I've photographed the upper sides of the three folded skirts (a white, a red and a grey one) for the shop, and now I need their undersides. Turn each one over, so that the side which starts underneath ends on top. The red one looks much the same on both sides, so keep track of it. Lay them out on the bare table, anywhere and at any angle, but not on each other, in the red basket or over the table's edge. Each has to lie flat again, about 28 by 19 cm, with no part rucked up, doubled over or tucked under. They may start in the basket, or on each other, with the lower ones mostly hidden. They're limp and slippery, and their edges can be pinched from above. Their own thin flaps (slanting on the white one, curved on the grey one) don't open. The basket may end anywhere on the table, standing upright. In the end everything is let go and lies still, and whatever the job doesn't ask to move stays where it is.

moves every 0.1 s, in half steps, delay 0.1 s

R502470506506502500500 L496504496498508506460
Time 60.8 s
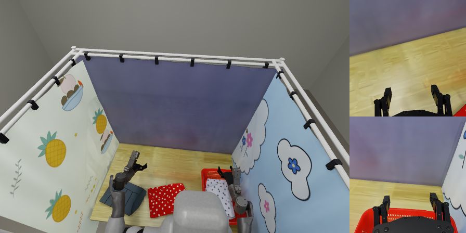C548 R587767381493525597600499507073e587759237 L446774391527560575594499467073e431758267

R505440514510506501500 L491508493495518510460
R507422517514506501500 L485512491493520513468
R505448512510504499500 L490508495495512508487
R507450511508504499500 L491510493495512508495
R507434515512506501500e514504521 L491512491495518510500
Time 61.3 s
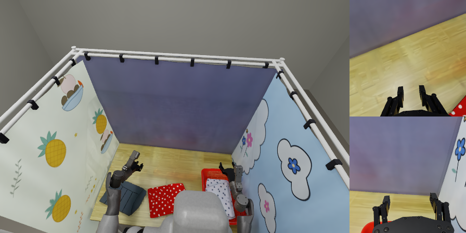C548 R588756383497519598600499503073e586760240 L444775390531565570589505456029e422753268

R507416517516506501500e514504525 L485512491493520515500
R499450512508502499500 L490510495495512508500
R501448512508504501500 L490508495497512508500
R503434514512504501500 L491510493495518510500
R505418516516504501500e510506531 L485510491493520515500
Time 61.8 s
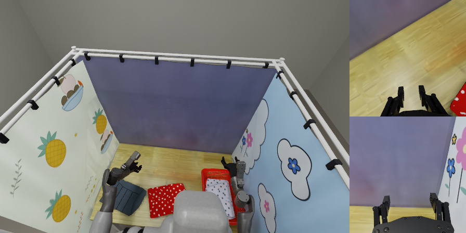C548 R590742387502511599600499498073e587761244 L442777388535570562581511443028e414746269

R505448510510504499500e514502521 L488506495497512508500
R501448508510502499500 L490506497497512508500
R503434510512502499500 L489510493493516511500
R505418512514504501500 L483510493493520515500
R505446508510504501500 L488506497497512510500
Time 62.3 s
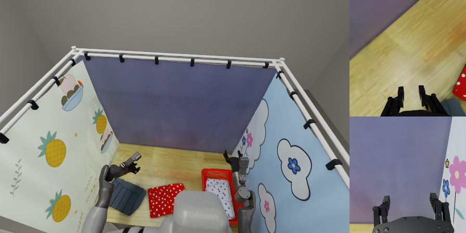C548 R591727389505501600600499495073e589762251 L439779386536576553570515430028e407739272

R502446506510502499500 L490506495497512508500
R505434508512502499500e517500533 L489508491495518510500
R507416509516502499500e517500541 L483510493493518515500
R502446506510502499500 L490506497497510508500
R502446504510502499500 L490506497497512508500
